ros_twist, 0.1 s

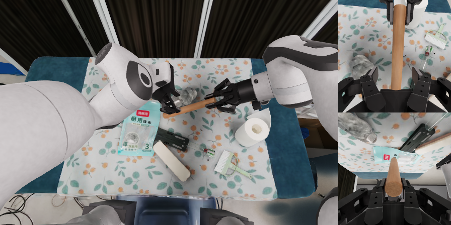R 465 -129 217, -8 82 -56, -99 -11 -1, 25. L 459 -6 205, 3 -59 -81, -99 -12 4, 60. Camera 150 -3 831, 39 3 -92, 8 -100 0

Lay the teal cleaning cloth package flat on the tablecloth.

right_twist: {linear: {x: -0.038, y: -0.169, z: 0.149}, angular: {x: -0.75, y: -0.08, z: 0.03}}
right_gripper: {position: 0.000}
left_twist: {linear: {x: 0.069, y: 0.221, z: -0.098}, angular: {x: 0.03, y: 0.95, z: 0.82}}
left_gripper: {position: 0.049}
